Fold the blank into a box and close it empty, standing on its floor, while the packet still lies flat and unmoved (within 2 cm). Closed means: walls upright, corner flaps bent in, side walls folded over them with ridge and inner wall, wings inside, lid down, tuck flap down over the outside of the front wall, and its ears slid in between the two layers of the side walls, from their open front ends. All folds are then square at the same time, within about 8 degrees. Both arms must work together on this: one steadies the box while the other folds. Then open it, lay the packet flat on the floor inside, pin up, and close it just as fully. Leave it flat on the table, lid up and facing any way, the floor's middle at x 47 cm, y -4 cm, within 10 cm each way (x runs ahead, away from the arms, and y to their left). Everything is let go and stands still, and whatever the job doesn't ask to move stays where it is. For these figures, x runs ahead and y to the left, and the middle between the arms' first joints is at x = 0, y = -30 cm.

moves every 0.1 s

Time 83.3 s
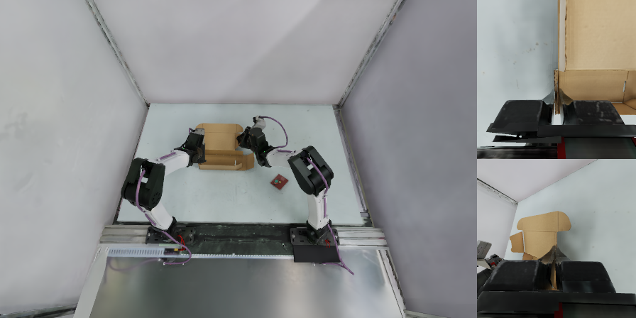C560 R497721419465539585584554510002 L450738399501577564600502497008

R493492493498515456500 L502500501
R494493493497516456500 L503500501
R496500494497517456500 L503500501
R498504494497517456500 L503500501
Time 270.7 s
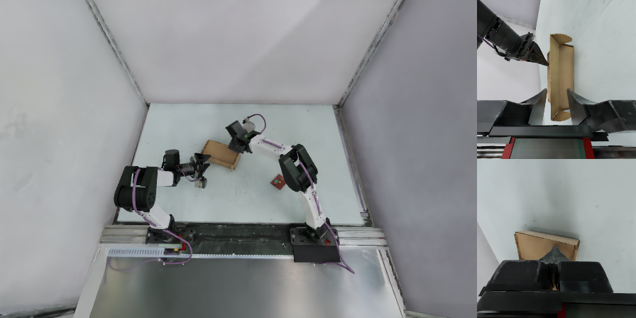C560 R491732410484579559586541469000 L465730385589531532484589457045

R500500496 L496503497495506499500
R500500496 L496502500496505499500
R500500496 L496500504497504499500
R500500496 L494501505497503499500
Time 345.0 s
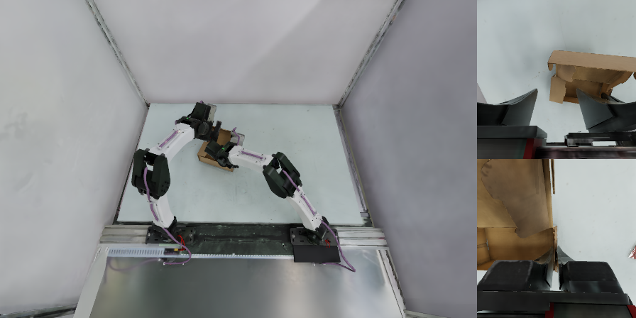C560 R494737393527575561592499461008 L460716415507580560597510476088

L501500503
L501503501
L501503501
L501503501
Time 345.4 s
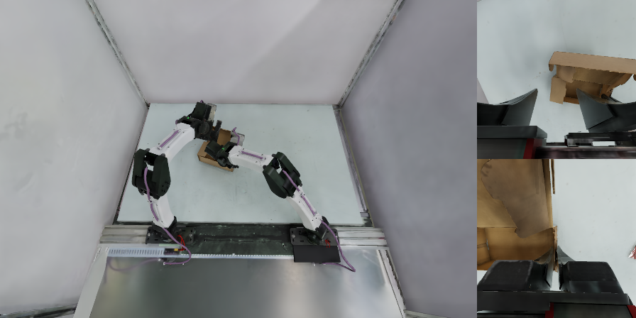C560 R494737393527575561592499461008 L459715415505579561597511477088

L501502501
L501501501
hold
hold
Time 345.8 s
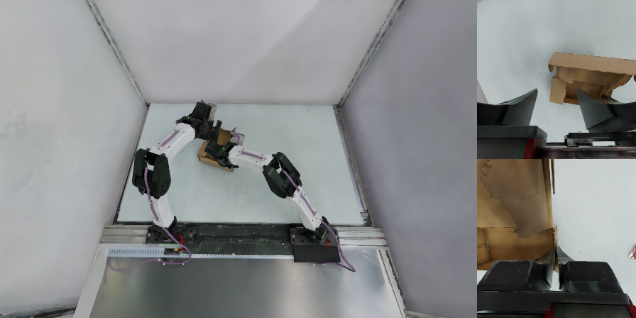C560 R494737393527575561592499461008 L460715416505579561597511477088

hold
hold
L500502499
L501509509497495506500
L502517519494490512500
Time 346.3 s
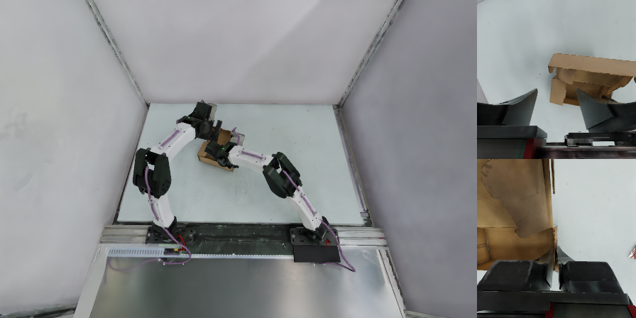C560 R494737393527575561592499461008 L460716418503579561597513478088

L504518522495491511500
L501516515496494507500
L494509504497496503500
L492500505499497501500
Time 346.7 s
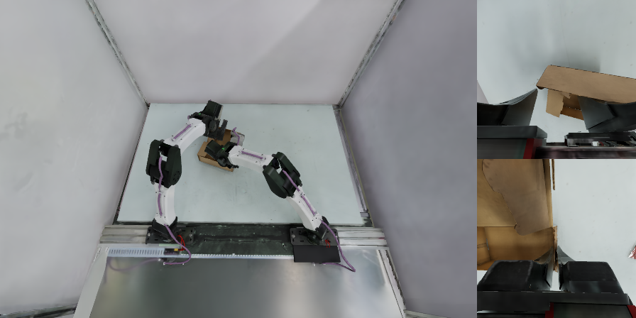C560 R494737393527575561592499461008 L463723423496582558596518480088

L487497507
L481499506499497501500
L480497502
L480495500
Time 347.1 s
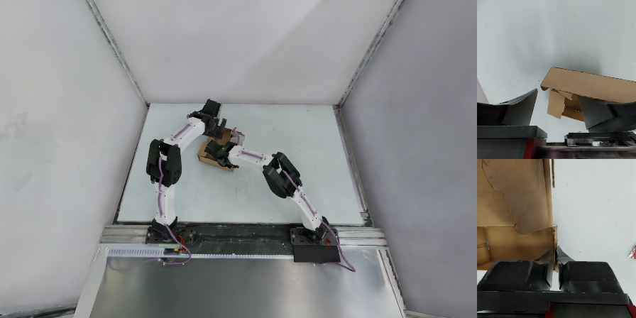C560 R494737393527575561592499461008 L461723424496581558597518481088

L482492497
L485491495499501500500
L486490494498504498500
L485489493497506496500
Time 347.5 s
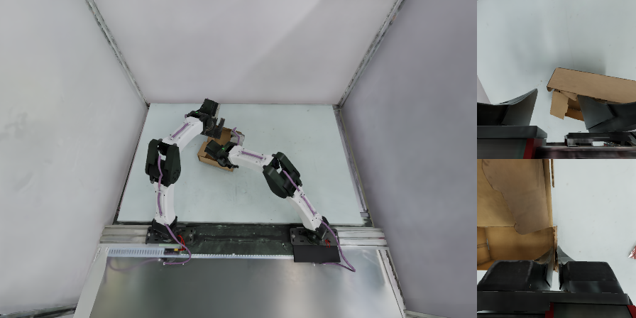C560 R494737393527575561592499461008 L460723425497582557596518480088

L483488493497508493500
L482487493496510491500
L483487494497510491500
L485487495497510491500
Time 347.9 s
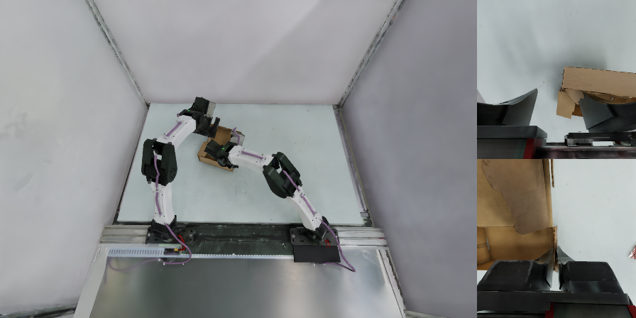C560 R494737393527575561592499461008 L455723426506584554596510473088

L489487494498508493500
L491487494499506494500
L491486495499504496500
L489487497499502496500
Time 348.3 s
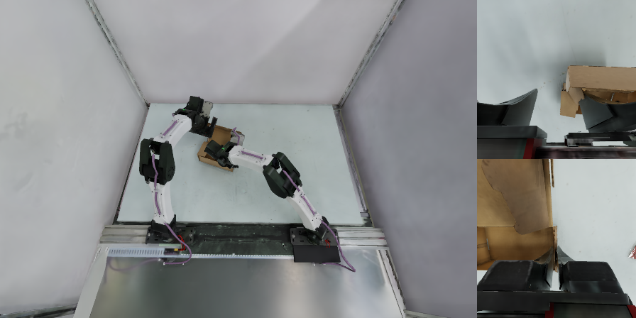C560 R494737393527575561592499461008 L454724426513584552595505468088

L488486497500501497500
L490486498
L493485498
L495485497
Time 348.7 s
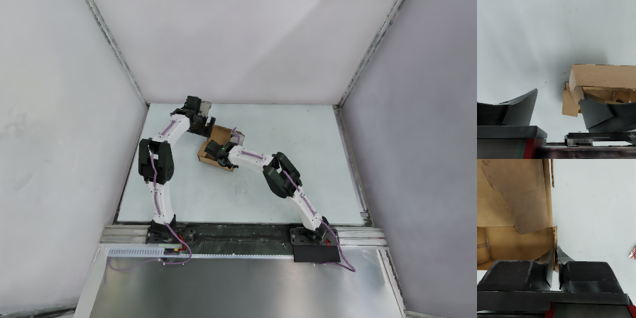C560 R494737393527575561592499461008 L452724426514585552595504468088

L495485497
L495485497
L495486498
L496486499
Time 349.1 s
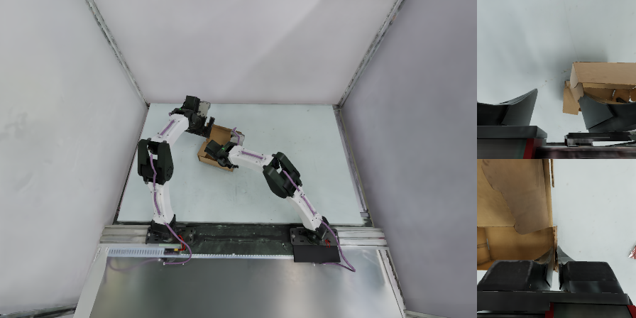C560 R494737393527575561592499461008 L452723425515585551595503468088

L498487500
L500492501
hold
L500503500
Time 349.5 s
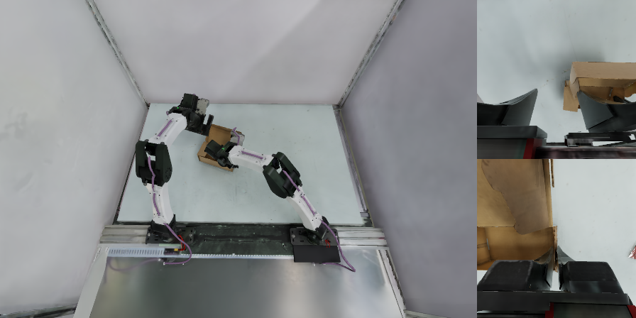C560 R494737393527575561592499461008 L451719425515583553595503468088

L500505500
L500504500
L500504500
L500504500
L500504500
L500504500
L500504500
L500504500
L500504500
L500504500
L500504500
L500504500
L500504500
L500504500
L500503500
L500503500
L499503500
L498503500
L497502501
L496501501
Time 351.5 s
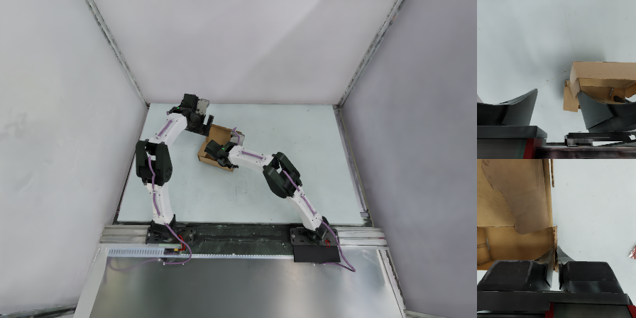C560 R494737393527575561592499461008 L451720425515584552595503468088

L497501501
L497500501
hold
hold
L498500501
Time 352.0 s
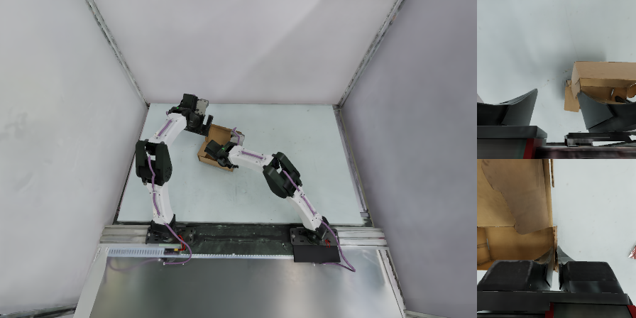C560 R494737393527575561592499461008 L450720425515584552595503468088

L497500501
L498500501
hold
hold
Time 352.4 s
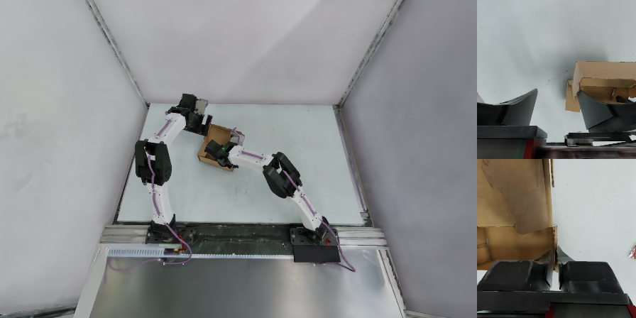C560 R494737393527575561592499461008 L449720425515584552595503468088

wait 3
L508494501503501499500
L515489502506501497500
L515493493510502495500
L513497483513503493500
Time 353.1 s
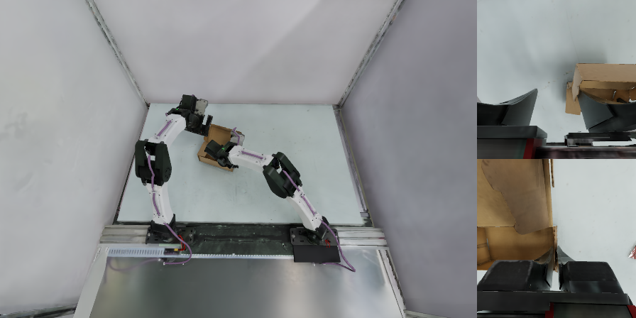C560 R494737393527575561592499461008 L450723425516583554594503467088

L511499471512504493500
L510487477514504492500
L510481486515503493500
L510482493512502494500
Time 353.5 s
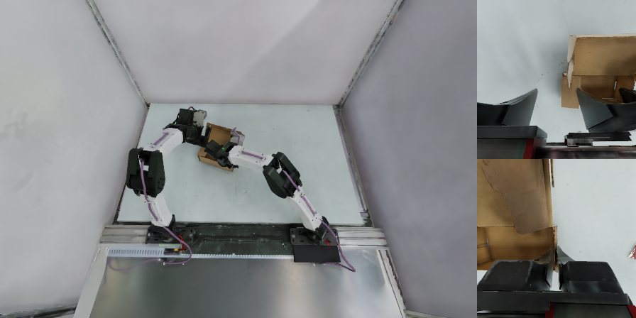C560 R494737393527575561592499461008 L450726415522579558594500465088

L507488493509501496461
L505491493507501497461
L504493491505500498472
L504491491505500498500
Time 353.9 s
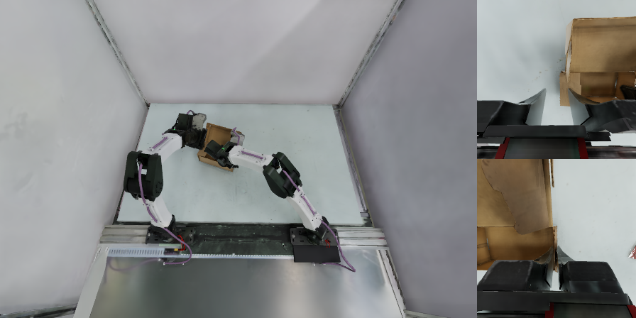C560 R494737393527575561592499461008 L450727412523577559593500464050

L504489493505500498500
L504491492504500498500
L503491491504500498500
L503492491503500498500
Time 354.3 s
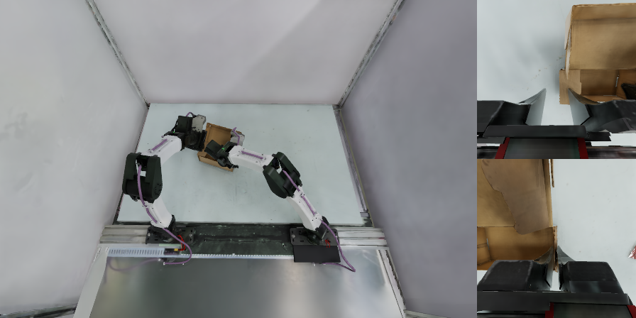C560 R494737393527575561592499461008 L450728410523577560593500464050

L504491492503500498500
L504489495504500498500
L504488497504500498500
L504488497504500498500
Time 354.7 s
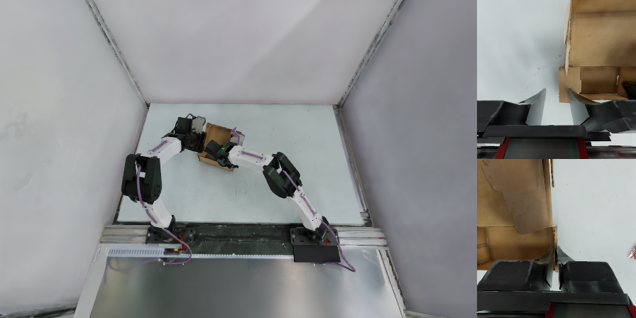C560 R494737393527575561592499461008 L450729409523577560593500464050

L504488498504500498500
L504488498503500498500
L504489498503500499500
L504493499
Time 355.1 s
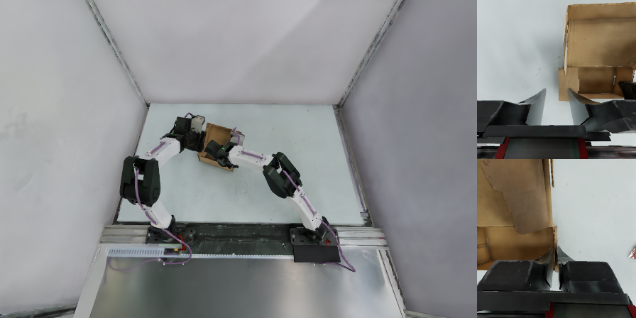C560 R494737393527575561592499461008 L450726409524575562593500464050

L503498499
L502503498
L500504499
L500503499
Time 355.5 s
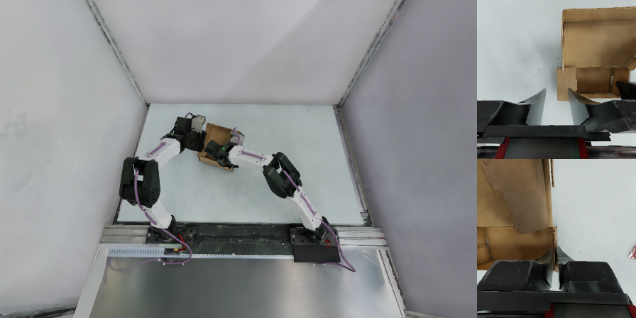C560 R494737393527575561592499461008 L451725409524574563593499464050

L500502500
hold
L499502500
L499502500
L499502500
L499502500
L499502500
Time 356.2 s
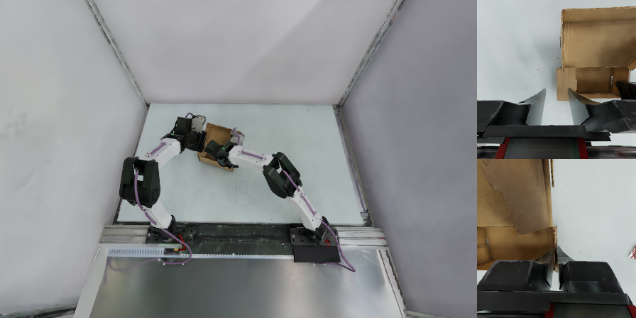C560 R494737393527575561592499461008 L451725409524574563593500464050

L499502500
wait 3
L502507503501500499500
L505512506
L505517506
L504519504
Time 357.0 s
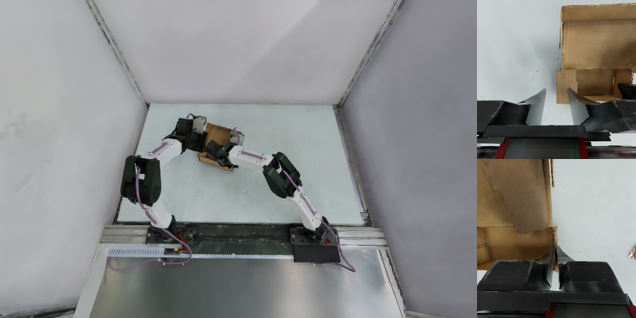C560 R494737393527575561592499461008 L452728410524574563593499464050

L503518502501500500493
L503515501502500500493
L504514502502500500491
L504514502501500499495
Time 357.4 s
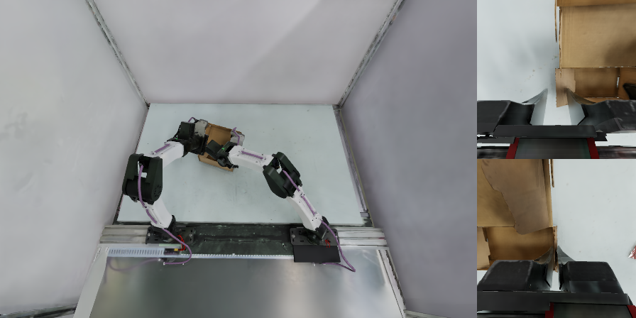C560 R494737393527575561592499461008 L453733409525574563593500463041

L502511503
L501510502500499499493
L501510501500499500493
L501510500500499500495
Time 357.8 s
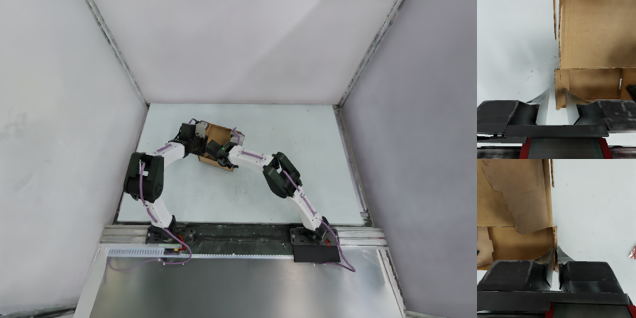C560 R494737393527575561592499461008 L453735409525574563593499464033

L502511498499500500495
L501510497499500500495
L501508498
L501506499
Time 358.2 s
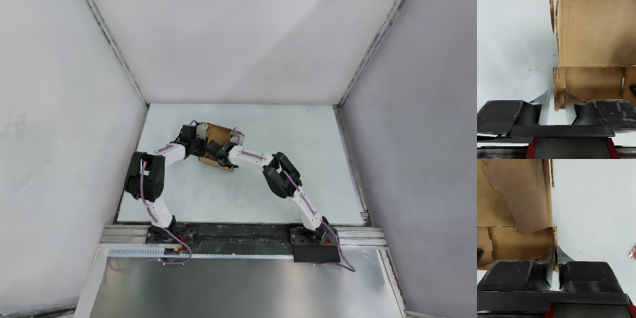C560 R494737393527575561592499461008 L453737408525574562593499464029

L501504500
L501503501
L500503500
L500503500
L500503500
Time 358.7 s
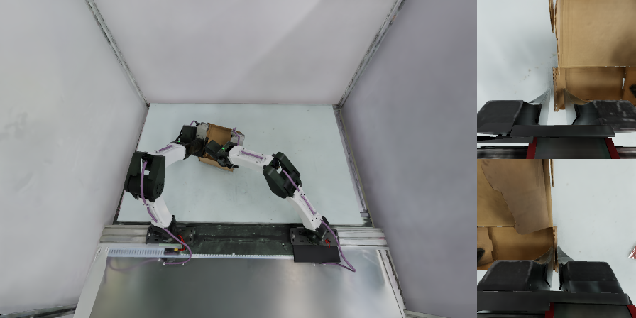C560 R494737393527575561592499461008 L454738408525574562593499464029

L500502500
hold
hold
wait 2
L500500500500500500494
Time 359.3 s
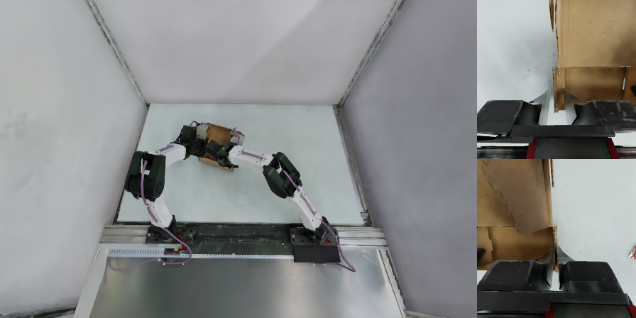C560 R494737393527575561592499461008 L454738408525574562593499464028

L500500500500500500494
L500500500500500500488
L500500500500500500488
L500500500500500500489
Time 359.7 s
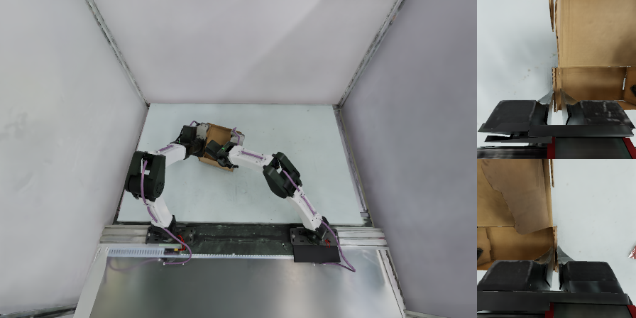C560 R494737393527575561592499461008 L454738408525574562593499464013

L500500500500500500492
L500500500500500500493
L500500500500500500495
L500500500500500500495
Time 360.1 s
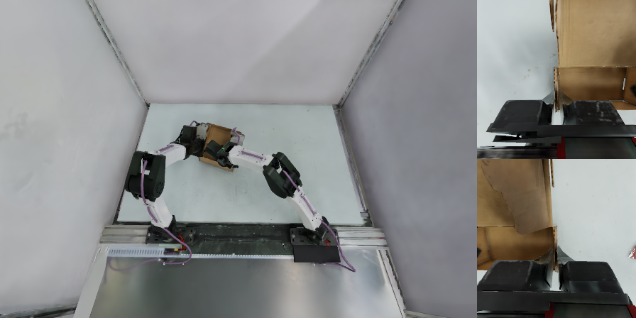C560 R494737393527575561592499461008 L454738408525574562593499464008

L500500500500500500495
L500500500500500500504
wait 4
R500500500500500500519
R500500500500500500519
R500500500500500500516
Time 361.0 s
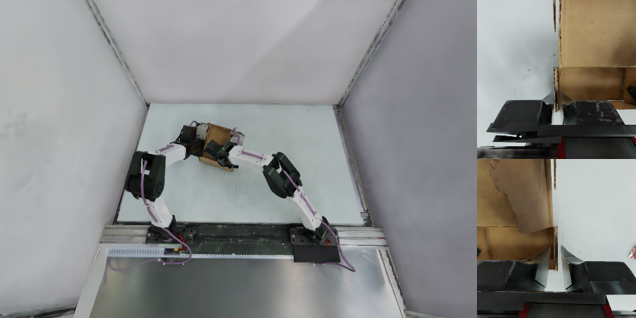C560 R494737393527575561592499461026 L454738409525574562593499464008

hold
hold
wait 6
R504490497499500498500
R508480494497500496500
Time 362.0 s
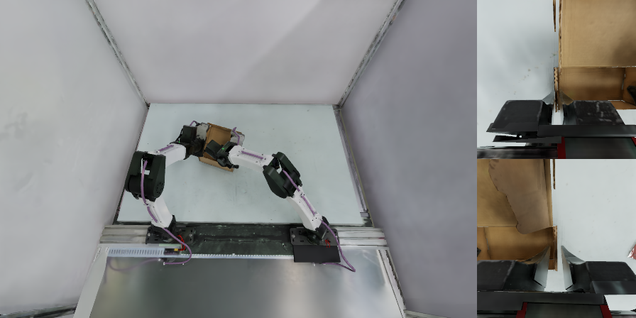C560 R494737393527575561592498461026 L454738409525574562593499464008

R505468495498500497500
R501459498500499499500
R500465501500499500540
R502474504500500499540
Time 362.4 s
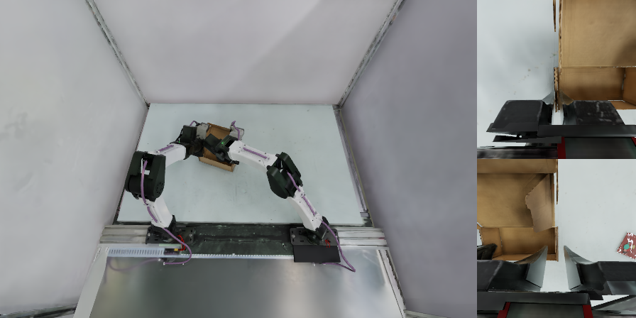C560 R494726394527574561592499461052 L454738409525574562593499464008

R502483506500500499540
R501489507500500499516
R503498505499500498510
R504504504
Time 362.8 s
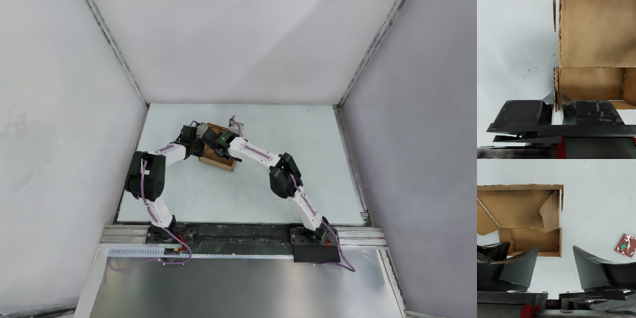C560 R492719395525574563592502461080 L454738409525574562593499464008

R505510502498500497500
R505511501498500497500
R504511501498500497500
R504511501498500497500
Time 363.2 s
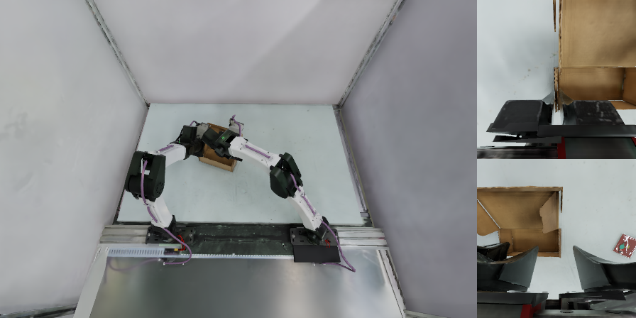C560 R492719395525574563592502461080 L454738409525574562593499464008

R504511501498500497500
R503511501498500497500
R502511500
R501510499
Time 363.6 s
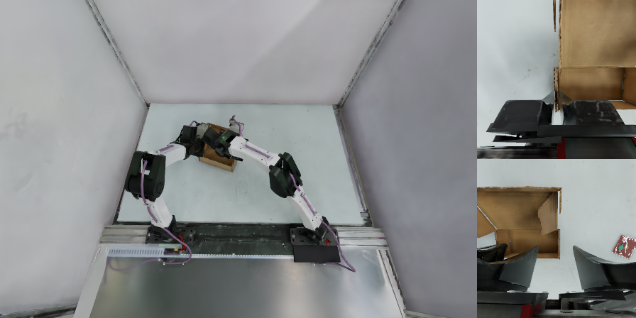C560 R493720396526574562592500461080 L454738409525574562593499464008

R501506499
hold
hold
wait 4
R504497511506502496500
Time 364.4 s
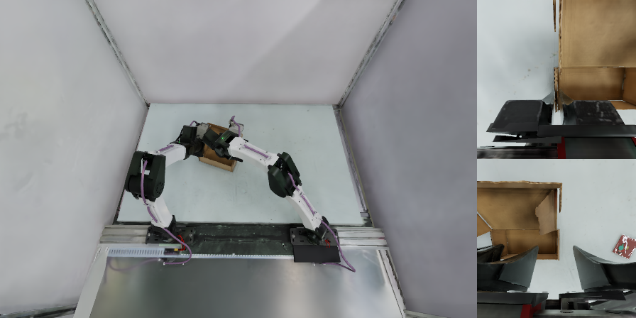C560 R493722396527574561592498461080 L454738409525574562593499464008

R509495522512503491500
R508497528514503490500
R506499531514503490500
R503497529511502494500
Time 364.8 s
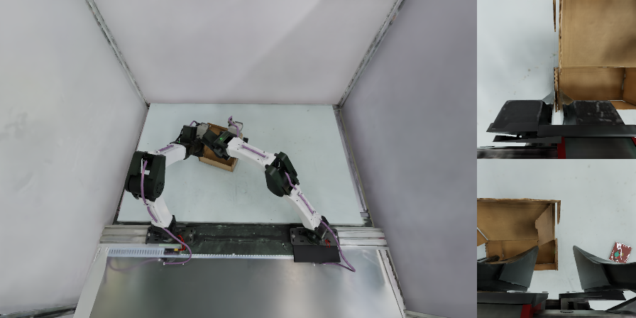C560 R496722401535565567591493459080 L454738409525574562593499464008

R502493527510501497500
R502489523508501499500
R502488521508501500500
R500490515506501501484
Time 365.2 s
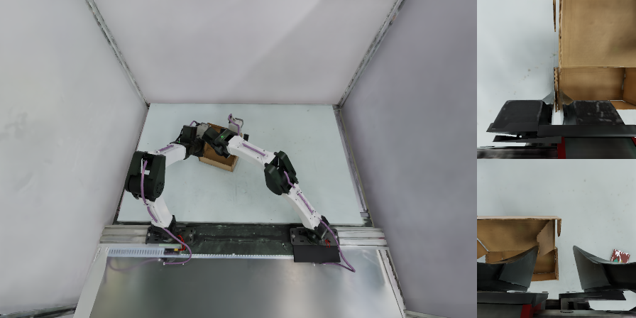C560 R498720406538560570590492458078 L454738409525574562593499464008

R498494510504500501484
R497494505503500501478
R496494503503500502489
R494492504503500503481
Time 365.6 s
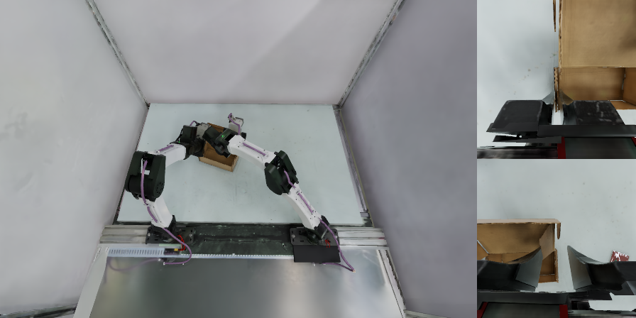C560 R498720407538559571590492458054 L454738409525574562593499464008

R492491504504500503488
R490490504504499505479
R489489505505498506487
R492491503504498506479
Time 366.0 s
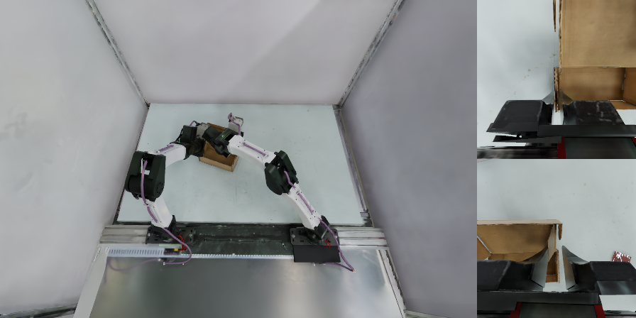C560 R498720408538559571591493458029 L454738409525574562593499464008

R496492500503498505487
R498489498503498504491
R496482500504498506500
R493477501505498507500
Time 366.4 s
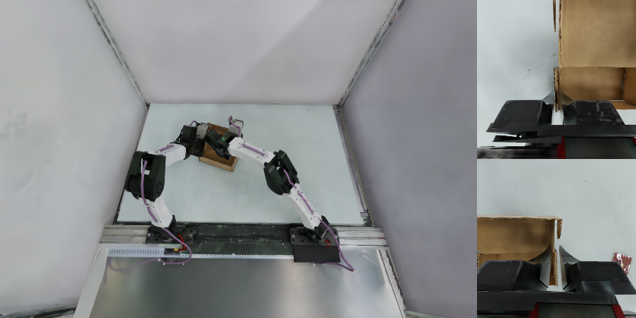C560 R499723407538559571591491459018 L454738409525574562593499464008

R492476502505499507500
R493479502504499506500
R494481501503499506500
R494482501503499505500
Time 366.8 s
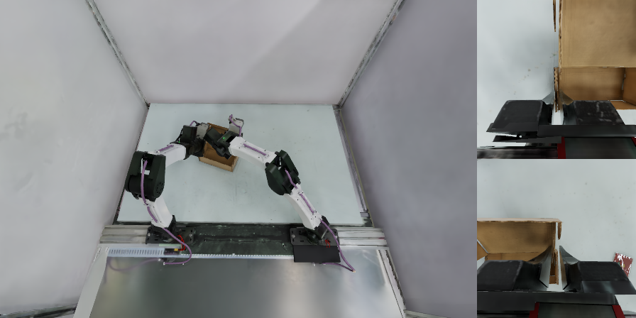C560 R498720407536558573591494459018 L454738409525574562593499464008

R495486501502499505500
R496494500
R498503500
R499508498
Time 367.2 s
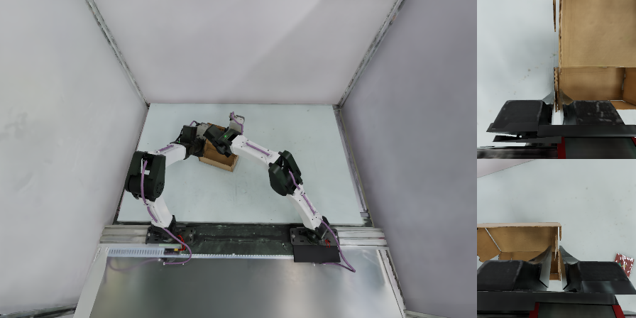C560 R497716408533558574592499460018 L454738409525574562593499464008

R499508498
R500507499
R501506499
R501506499
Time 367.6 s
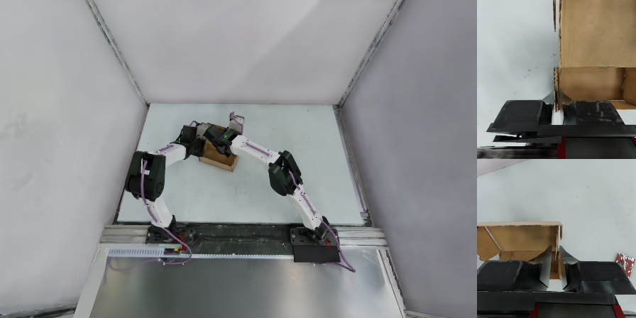C560 R497716408533559574592499460018 L454738409525574562593499464008

R501506499
R501505499
R501505500
R501504500
R501504500
R501504500
R500504500
R500503500
R500503500
R500503500
R500503500
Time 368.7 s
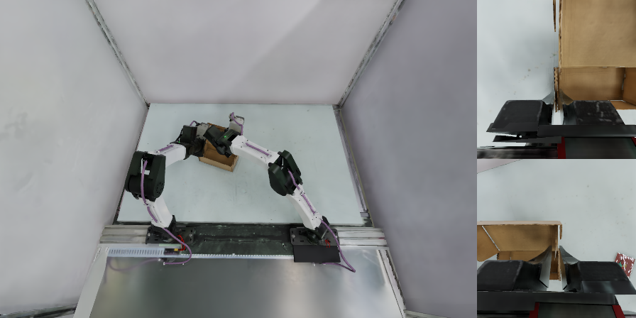C560 R497717408533559574592499460018 L454738409525574562593499464008

hold
hold
hold
hold
R500498500501500500494
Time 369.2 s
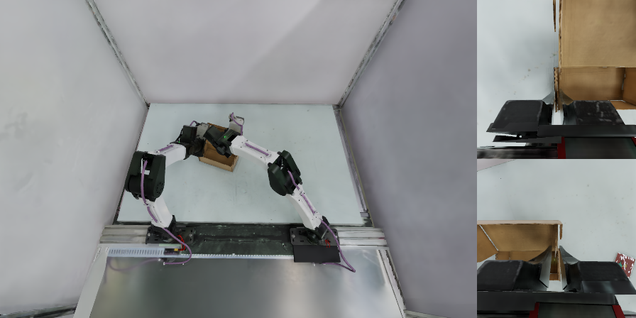C560 R497718408533559574592498460017 L454738409525574562593499464008

R500498500501500500494
R501498500501500500491
R501498501501501500493
R501498501501501500494
